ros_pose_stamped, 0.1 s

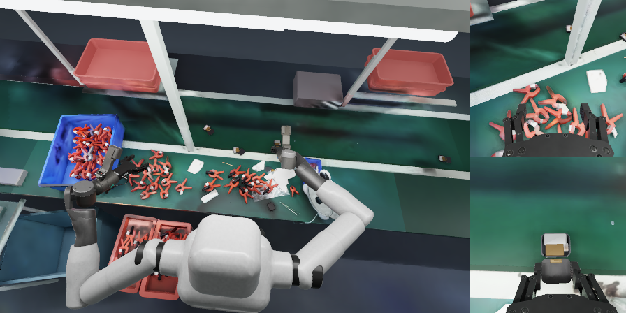R 568 -211 65, 61 1 -79, 5 -100 3, 38. L 365 432 218, 75 -32 -58, -38 -92 1, 72. Camera 28 -7 1130, 40 2 -92, 9 -100 2
right_pose: {position: {x: 0.5677, y: -0.2106, z: 0.0653}, orientation: {x: 0.947, y: 0.030, z: 0.321, w: 0.003}}
right_gripper: {position: 0.0382}
left_pose: {position: {x: 0.3652, y: 0.4317, z: 0.2175}, orientation: {x: 0.871, y: -0.172, z: 0.451, w: 0.093}}
left_gripper: {position: 0.0724}

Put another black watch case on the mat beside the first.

right_pose: {position: {x: 0.5449, y: -0.2024, z: 0.0758}, orientation: {x: 0.951, y: 0.108, z: 0.291, w: 0.000}}
right_gripper: {position: 0.0277}
